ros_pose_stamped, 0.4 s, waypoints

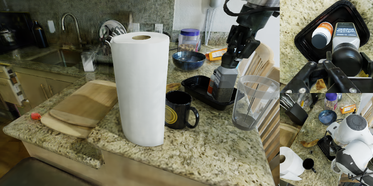R 501 16 176, 19 0 -98, -73 67 -14, 52. Camera 270 566 373, 68 -51 -53, -60 -80 -2
pose: {position: {x: 0.5012, y: 0.0157, z: 0.1763}, orientation: {x: -0.407, y: 0.908, z: -0.037, w: 0.088}}
gripper: {position: 0.0522}

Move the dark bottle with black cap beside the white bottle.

pose: {position: {x: 0.4982, y: 0.0150, z: 0.1601}, orientation: {x: -0.407, y: 0.908, z: -0.037, w: 0.097}}
gripper: {position: 0.0121}
